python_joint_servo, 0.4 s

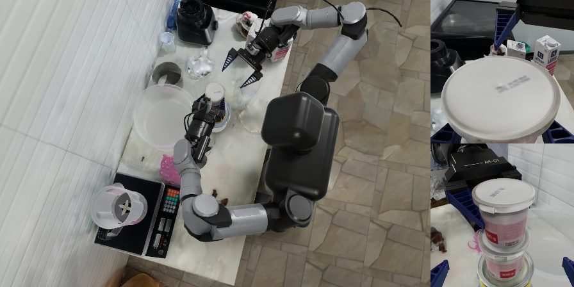R joints 83 -85 -64 -122 -8 -53 -23, 291 -258 375, 49 84 -21, 86 -50 0, 103. L joints 67 170 71 -101 49 -29 43, 342 -171 360, -8 -97 -21, -100 8 1, 66. Camera 215 270 1460, 7 -22 -97, -97 -26 -1
right.servo_j([1.445, -1.489, -1.116, -2.132, -0.134, -0.931, -0.407])
right.gripper.move(0.103)
left.servo_j([1.170, 2.967, 1.236, -1.765, 0.862, -0.510, 0.748])
left.gripper.move(0.066)

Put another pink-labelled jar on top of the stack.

left.servo_j([1.166, 2.972, 1.228, -1.750, 0.852, -0.528, 0.736])
left.gripper.move(0.103)
